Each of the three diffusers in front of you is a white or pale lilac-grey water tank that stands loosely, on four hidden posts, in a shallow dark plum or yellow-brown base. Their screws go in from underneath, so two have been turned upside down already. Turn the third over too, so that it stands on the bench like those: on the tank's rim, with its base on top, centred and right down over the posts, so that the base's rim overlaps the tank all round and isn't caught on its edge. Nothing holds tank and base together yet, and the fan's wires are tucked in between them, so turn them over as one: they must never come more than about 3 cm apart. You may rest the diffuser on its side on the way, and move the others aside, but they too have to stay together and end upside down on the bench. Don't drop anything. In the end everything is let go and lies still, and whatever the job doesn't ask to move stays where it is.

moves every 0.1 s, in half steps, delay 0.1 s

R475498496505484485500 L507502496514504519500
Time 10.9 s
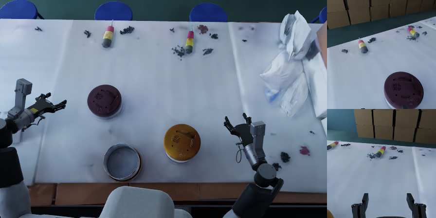C567 R580735349479528594598503521071e561759227 L398730365537557574589501454071e384734247

R451496490512468468500 L516506491527508537500
R437502483513458460500 L528512483532510546500
R433504482513456457500 L528514483534508550500
R430504481513454451500 L531516481536508556500
R428504481513450451500 L534518478539510559500
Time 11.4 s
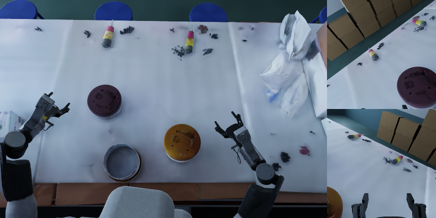C567 R564733345456527586579466551071e574754223 L401730364519543588574552458071e389739233

R425502481513448448500 L537522475539512559500
R425500481516446446500e600446511 L539524474540512561500
R419500478521444445500e607434515 L539526471541514562500
R422508475522444443500 L540530470541518562500
R421508474523442445500 L536534468540522561500
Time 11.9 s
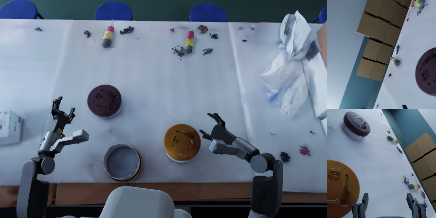C567 R546733340436539566530433568071e592744226 L409731359512515598530594482071e393738216

R421504474528440447500e574426554 L533538468540526561500
R424506474532440451500e570422556 L532538467542532559500
R428514470533440450500 L530536468540538558500
R428514470537440454500 L528536468537544558500
R425510470539438460500e511470567 L528534465535550558500
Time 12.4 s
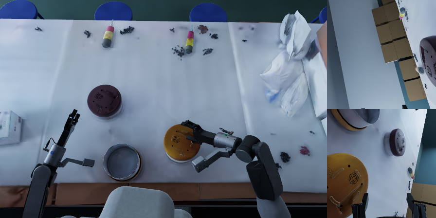C567 R526736332429556542462419544071e605731239 L419736351540488591476594523071e389732213

R427514468539436463500e506474564 L526532463535554558500
R436520466541436464500 L525530465533556556500
R436520466540438470500 L522530465530558556500
R436524463539438471500e481498557 L524530463532560557500
R439526463539440471500e481494554 L522530462530560556500
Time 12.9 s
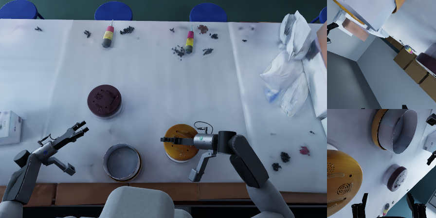C567 R509742323430568524429432483071e603729254 L427745339584497554459562567071e376721230

R443528462539440471500 L522528459529560554500
R444528461537442475500 L521524460528558553500
R446528460534444478500 L522522462528556550500e485448561
R450530459531446478500e520414562 L521520463528554547500e491456550
R465534464534448472500 L521522460528554547500
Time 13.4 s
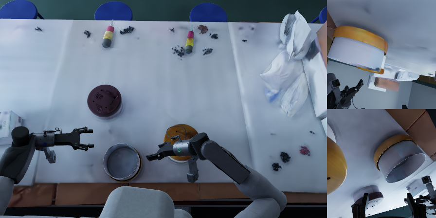C567 R495750313437577513440462430071e599725267 L433753328594533508482526595071e370708247

R469532468533452474500 L522518462528550542500
R465528467530454476500e479440561 L522514465529548539500
R467526468527458479500 L519516464525544537500
R469524471525462480500 L519514467523540533500
R480514480514478488500e477470534 L513506481515524517500
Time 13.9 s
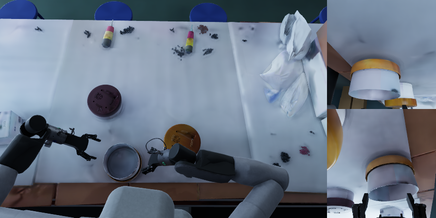C567 R487759306449585512469495405071e597711280 L437760318573567484519503598071e369701254

R492504491505492496500e492480515 L508496493505508503500
hold
hold
hold
hold
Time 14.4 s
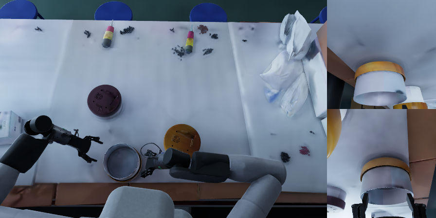C567 R485760304451587512475500403071e594708284 L438760316568571482525500597071e369700255

R500528500501500504500 L502518499500500497500
R499558498502500509500 L505536496499500493500
R504570489499500508500 L503542492496500493500
R502572490498500507500e515492487 L506544492495498494500
R500576494499500508500e511494491 L508546493496498493500e504502510
R504564499 L506542492496500493500e502496511
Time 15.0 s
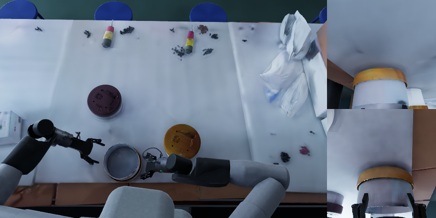C567 R484773304444582514476500403071e597709280 L440768315572567482525499597071e369703256

R499562496498500504500 L506544495
R489560499 L513544499
R492550497 L514536495
R485526498 L516520494
R480512502 L519512494e499490508
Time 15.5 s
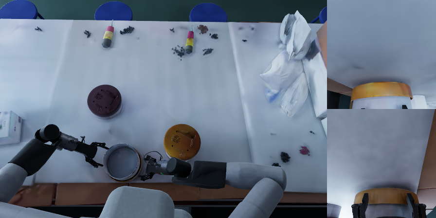C567 R482786304442580515476500403071e596713280 L442778315574565481525500597071e370705258

R481504503 L520506493e498486510
R484500503 L513500494502500499500
R487496503500500503500 L510496496500500497500
R486492502502500506500 L510496494
R484486500504500507500 L513498491499504496500
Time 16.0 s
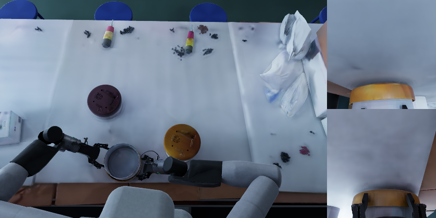C567 R480787305442580514476500403071e594714282 L444779314574565482524500597071e370703259

R483484502502500509500 L515496490498504494500
R481478503502498509500 L515492490498504494500e501490510
R481474503504498507500 L516490491e499484508
R481464506504500507500 L515480492
R481456506502500506500 L513472494
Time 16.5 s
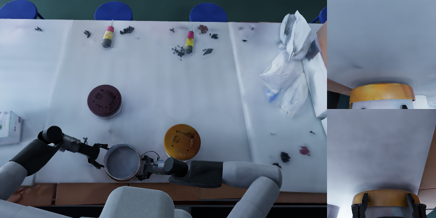C567 R479786305441580515475500403071e594714281 L444777313574564481525500597071e370701260

R483464507502498506500 L515478492
R483474507504498507500 L516490494
R483480505504500507500 L516494491
R484482503504500507500 L516494491
R484482503502500506500 L516496491
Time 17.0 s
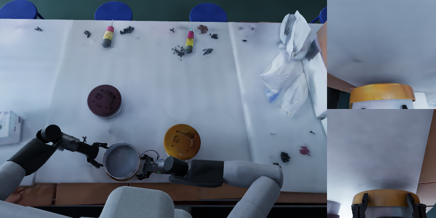C567 R479783305441579515475500403071e594713282 L444775314574564481525500597071e370700259

R483482505502498506500 L516496491
R483482505502498506500 L515496492
R483482505502498506500 L515496492
R483484505502500506500 L516496491
R483484505502500506500 L516496491
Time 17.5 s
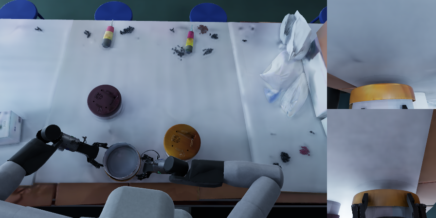C567 R479783305441579514475499403071e594713281 L444775314574564481525500597071e370700259

R483484505504500505500 L515496492
R483482505504498505500 L516496491
R484482503502498506500 L516496491
R484482503502498506500 L516496491
R483482505502500506500 L516496491
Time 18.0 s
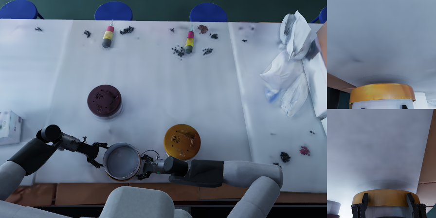C567 R479783305441580515475500403071e595713281 L444775314574564481525500597071e370700259

R483482505504500507500 L515496492
R483448505503498513500 L516462491496502493500
R481414503503498519500 L516430491494502487500
R494376511502498530500 L528394499490502482500
R508354515503498540500 L541378504483500478500
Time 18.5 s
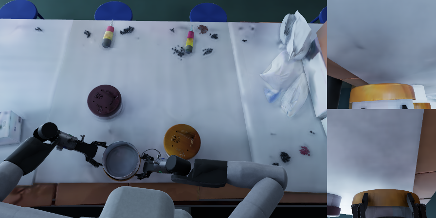C567 R480772304435575513476496403071e600709276 L445764313578559478524504597071e369699259

R537354526500498545500 L570376513482498476500
R556362531497496551500 L588386518479496479500
R566380533494498551500 L601398521476496476500
R566390530490498549500 L599406519475496474500
R559402525484502549500 L591422516470494475500
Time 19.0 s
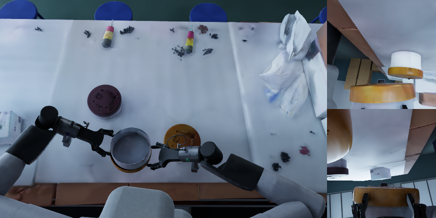C567 R496744311411545508481480404071e614699257 L461737319589538475518521596071e371700265

R554412522484504549500 L584430514469492474500
R549422516481508546500 L579442511466490474500e518514532
R547426514479508543500 L576448508465490475500e515514526
R540434513476510542500 L566462503463490479500
R533442511473510539500 L561468500463488479500
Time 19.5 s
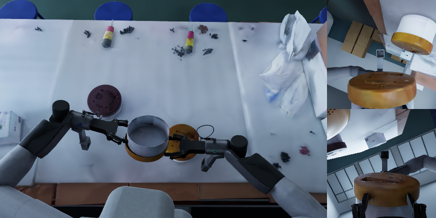C567 R509729316402515510485457411071e618696246 L476721325597512479514543589071e375704271

R518460503469510535500 L546484492460488485500
R507472496467508529500 L533498487457488487500
R494480490464506526500 L518506481457488490500
R484486488462506523500 L507508478455488491500
R477488486459506520500 L500510476455488494500
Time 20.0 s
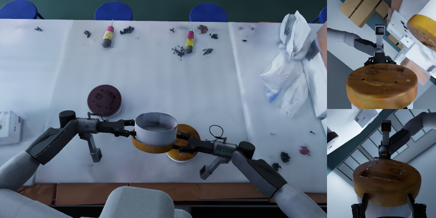C567 R515722318402493520490430429071e619696242 L482716328600493495508570571071e374705268

R474486486459506517500 L497510473454490496500
R473486487457504514500 L495508473452492497500
R470486487457504511500 L495508473453492498500
R469484490457502511500 L493504471453494498500
R468482491457500509500 L493502471453496501500
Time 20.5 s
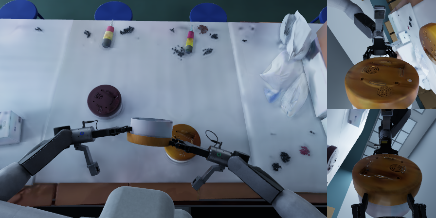C567 R511721318405492531496407463071e619695239 L477717328599491514503593538071e369699258

R466482495457498506500 L490498474453496501500
R465482496457494506500 L488498474455496500500
R460488500457490503500e496520522 L483504475455496500500
R454494503457490503500e492526534 L479506479453496498500
R451502505456488501500 L474512480453496498500
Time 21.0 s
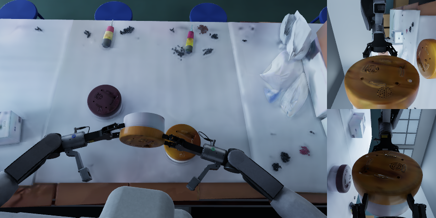C567 R503719320405503532500400508071e618697243 L469719328596503527499600492071e367688249

R447508507456486501500 L472516480455494497500
R444510512457486500500 L469516482455492494500
R442516513456484499500 L467520484455492494500
R439520516456484496500 L467524487457492493500
R437522516458484494500 L467526489455492491500
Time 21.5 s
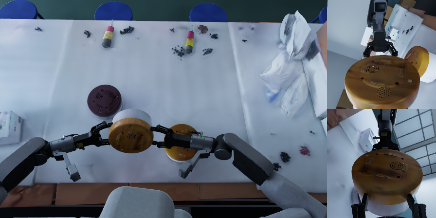C567 R493723324403514520496411545071e614702256 L458726328593513535503590456071e367680243

R437526513458484494500 L465528491455492491500
R437528513458484494500e448528577 L466528492457492490500
R438532514457486490500e443528574 L469530495458490489500
R438536514457486490500 L470534497458490489500e503486513
R437544513455486489500 L472540498457490487500e502494517
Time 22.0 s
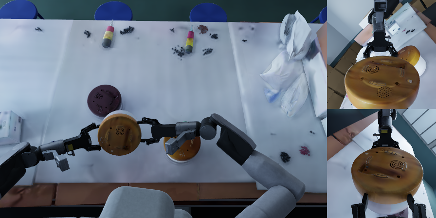C567 R481731330404526503485436575071e603707274 L446737328589524538515564425071e367676242

R434550513456488486500 L470548499457490487500
R433560511459488483500 L470558502458490486500
R431566513459486483500 L470564505458490486500
R434580513457486482500 L474578507458490486500
R435590511459486480500 L477588507460490485500
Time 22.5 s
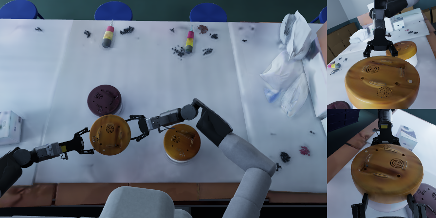C567 R469747337409538482471473592071e584710290 L435753328588532537528528408071e367680246

R450604504464490484500e383544531 L491600505464494484500
R463612498468494488500e389552513 L502608506470498484500
R476590491479498497500 L511586504485500489500
R481560490491498502500 L512558505496498495500
R484526488 L512522505
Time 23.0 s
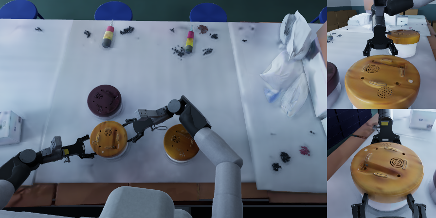C567 R463771340415542469466499594071e561718297 L430778329588534532534501406071e368698251

R484506488 L512502505
R484498488 L512492505
R484498488 L514490504
R485496486 L514490504
R487496488 L514490504503502495500
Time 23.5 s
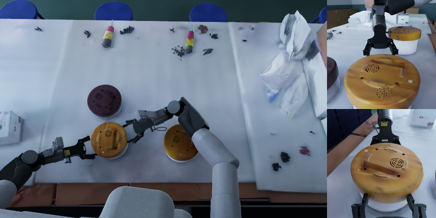C567 R463774341415542469466500594071e558720297 L430781329588534532534501406071e368701252

R487498488 L514490504503502495500
R487498488 L514490504
R487496488 L515488505
R487496488 L515488505
R487496488 L514488504
R487496488 L514488504
R487496488 L515488505
R489498491 L511492504
R493498492500498500500 L507494502502500499500
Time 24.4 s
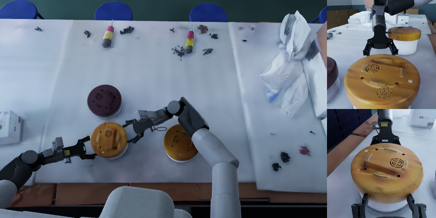C567 R463774340415542469465500594071e558720297 L430781329588534532534500406071e368701252

R497500497 L504500502
R502500499 L504504502
R511498504 L505508503
R518496505 L504508502
R521494508e514486504 L492506497
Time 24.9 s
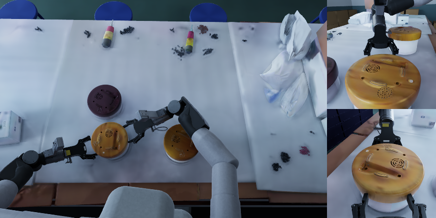C567 R464774341415542467464500593071e558719297 L431782329589533532534501406071e368702252

R522492510e515484505 L479504492
R522492510 L471500488
R519486510 L465494488
R517484507 L478482493
R517482507 L492472497
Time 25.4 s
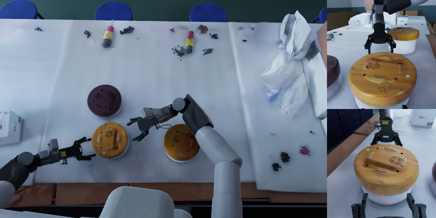C567 R469771343415542468464500593071e561716298 L425780327589533533534501406071e368700251

R512480505 L508474501
R510480505 L517482507
R507484505e514480504 L519490507
R507486505e512480505 L517494507
R507496502 L511498506
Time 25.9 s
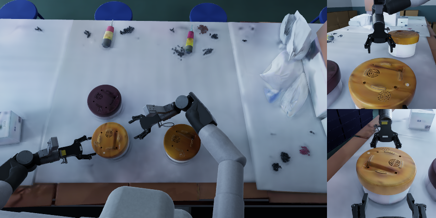C567 R471767343415542468465500593071e563714298 L428776328589533532534501406071e367697251

R504494502 L510498505
R501496502 L507500505
L504500502
hold
hold
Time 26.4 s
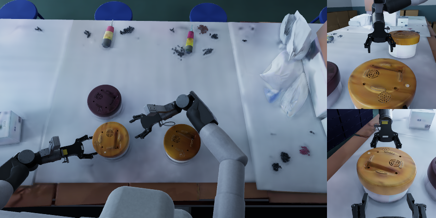C567 R472766344415542468465500594071e564712299 L429776328589533532534501406071e367696251

hold
R504488502 L485494495
R508478503 L467486489
R515466505 L454464484
R517460507 L453444483
R517458507 L461430483
R514460507 L466428485
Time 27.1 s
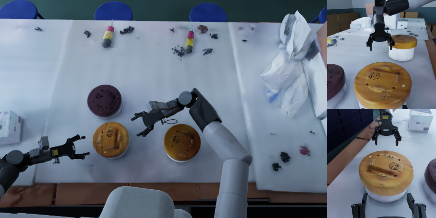C567 R475760345415542468465500593071e567710299 L421767326589532533534501406071e367689249

R510476505 L481458490
R504490502e508486501 L492486497
Re506490500
hold
hold
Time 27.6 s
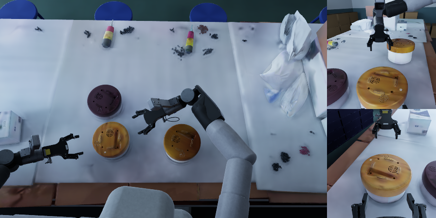C567 R476756345415542468465500593071e569707299 L418760324589533533534501406071e367681247

hold
hold
hold
hold
hold
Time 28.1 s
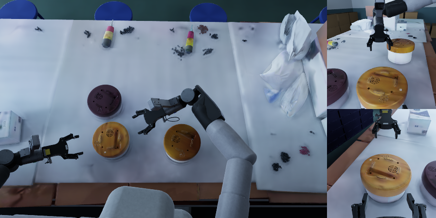C567 R476756345415542468465500594071e569706299 L418760324589533532534501406071e367681247

hold
hold
hold
hold
hold
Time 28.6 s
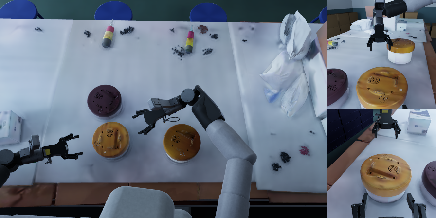C567 R476756345415542468465500594071e569706299 L418760324589533532534501406071e367681247

hold
hold
hold
hold
hold
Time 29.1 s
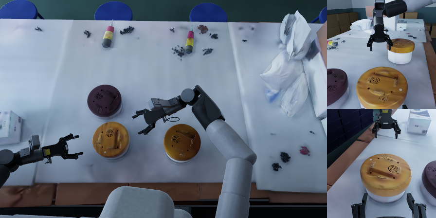C567 R476756345415542468465500594071e569706299 L418760324589533532534501406071e367681247

done
